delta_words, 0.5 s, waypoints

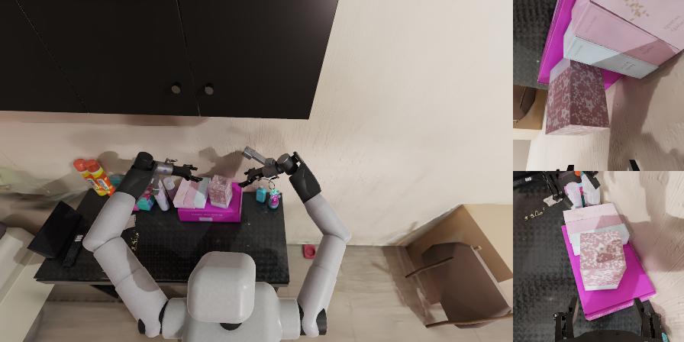R -35 825 676, -70 68 22, 34 5 94, 70. L -266 836 709, 71 61 36, -46 0 89, 70. Camera 1167, 2 75 66, 100 -3 0

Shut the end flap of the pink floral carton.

R right 0 open 1 L left 12 up 4 near 2 tipaway 0 open 1
